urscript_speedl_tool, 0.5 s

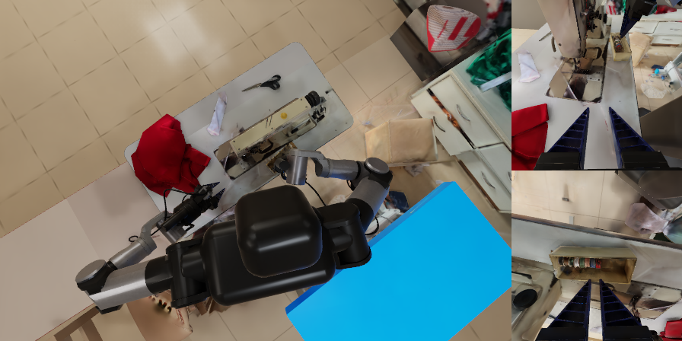R 127 1056 168, -2 98 20, -72 12 -68, 16. L -150 1036 40, 62 53 58, 68 0 -73, 35. Camera 1131, 1 99 11, 100 -1 0

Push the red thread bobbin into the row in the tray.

speedl(in_tool([-0.009, -0.017, -0.019, -0.21, 0.00, 0.04]), a=5) # right
rq_move(214) # right
speedl(in_tool([0.000, 0.000, 0.000, 0.00, 0.00, 0.00]), a=5) # left
rq_move(169) # left
